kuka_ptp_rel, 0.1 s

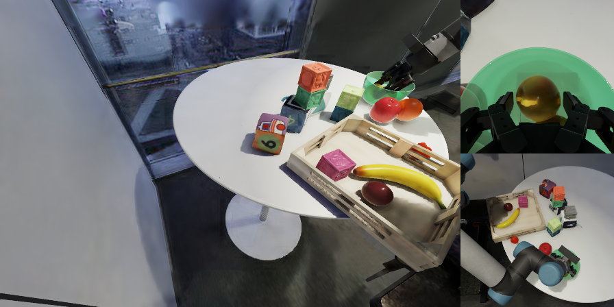R joints -221 -57 103 -139 -60 -84, 635 -211 44, 36 34 -87, 70 -72 1, 65. Camera 284 534 378, 63 -28 -73, -41 -91 -1

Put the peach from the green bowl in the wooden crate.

PTP_REL {A1 0.01, A2 -0.05, A3 -0.01, A4 0.01, A5 0.00, A6 0.06}
GRIP(25.2)
